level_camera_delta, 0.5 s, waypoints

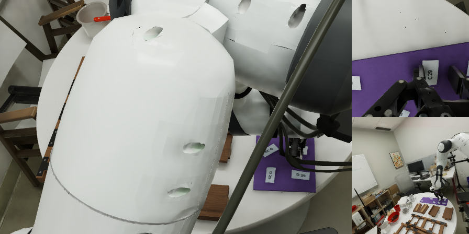R 73 836 488, -2 100 -2, -32 -3 -95, 39. Camera 853, -19 79 59, 97 23 0

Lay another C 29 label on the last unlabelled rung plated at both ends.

R502498507503498498501
